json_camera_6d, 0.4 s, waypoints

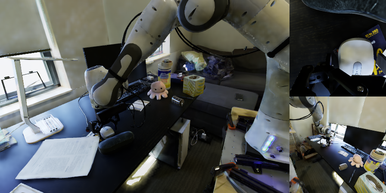R -190 190 765, 7 90 43, -75 34 -57, 85. Camera 510, -5 -90 -44
{"arm": {"position": [-0.190, 0.190, 0.765], "rotation": [0.660, 0.285, -0.695, -0.748, 0.336, -0.573], "gripper": 0.085}}

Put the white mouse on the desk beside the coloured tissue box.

{"arm": {"position": [-0.195, 0.191, 0.766], "rotation": [0.671, 0.293, -0.681, -0.740, 0.323, -0.590], "gripper": 0.085}}
